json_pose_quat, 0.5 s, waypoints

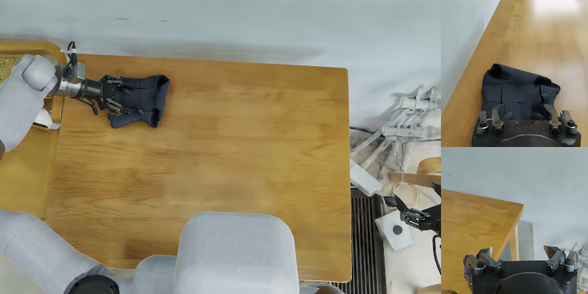R 296 -442 181, 75 32 -58, 38 -92 -1, 88. L 545 240 20, 9 -73 -67, -99 -10 -2, 61. Camera -22 -18 1414, 30 2 -95, 5 -100 0
{"right": {"position": [0.296, -0.442, 0.181], "rotation": [0.095, -0.871, -0.171, -0.450], "gripper": 0.088}, "left": {"position": [0.545, 0.240, 0.020], "rotation": [0.263, 0.676, -0.616, 0.307], "gripper": 0.061}}

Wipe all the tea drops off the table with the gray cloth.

{"left": {"position": [0.513, 0.228, 0.014], "rotation": [0.269, 0.675, -0.621, 0.293], "gripper": 0.057}}
